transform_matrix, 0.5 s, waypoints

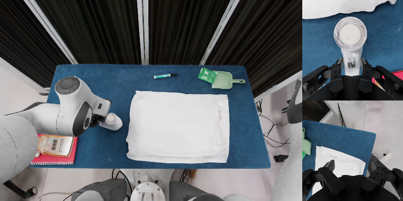R 350 -495 305, 0 0 -100, -97 -24 0, 85. L 392 249 110, -1 1 -100, -99 17 1, 41. Camera 189 -5 858, 38 1 -93, 5 -100 1
right matrix: 0.236 -0.972 0.001 0.350 -0.972 -0.236 0.000 -0.495 0.000 -0.001 -1.000 0.305; gripper: 0.085
left matrix: -0.169 -0.986 -0.012 0.392 -0.986 0.168 0.013 0.249 -0.011 0.014 -1.000 0.110; gripper: 0.041

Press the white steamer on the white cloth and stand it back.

left matrix: -0.186 -0.983 0.000 0.381 -0.983 0.186 0.004 0.278 -0.004 0.001 -1.000 0.094; gripper: 0.001
